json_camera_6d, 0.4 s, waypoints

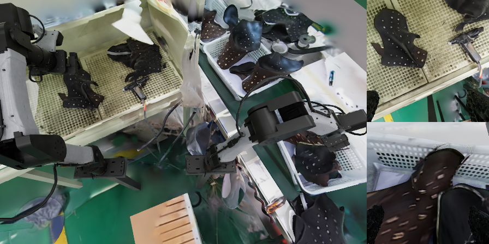R 583 45 776, 58 13 80, 34 86 -38, 94. L -398 -178 646, -2 -3 100, 100 -4 2, 94. Camera 880, 0 -42 -91
{"right": {"position": [0.583, 0.045, 0.776], "rotation": [0.737, -0.498, -0.457, 0.342, 0.858, -0.382], "gripper": 0.094}, "left": {"position": [-0.398, -0.178, 0.646], "rotation": [-0.042, -0.999, -0.028, 0.999, -0.043, 0.018], "gripper": 0.094}}

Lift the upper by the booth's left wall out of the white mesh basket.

{"right": {"position": [0.664, 0.062, 0.812], "rotation": [0.839, -0.373, -0.395, 0.229, 0.902, -0.366], "gripper": 0.094}, "left": {"position": [-0.398, -0.178, 0.646], "rotation": [-0.042, -0.999, -0.028, 0.999, -0.043, 0.018], "gripper": 0.094}}
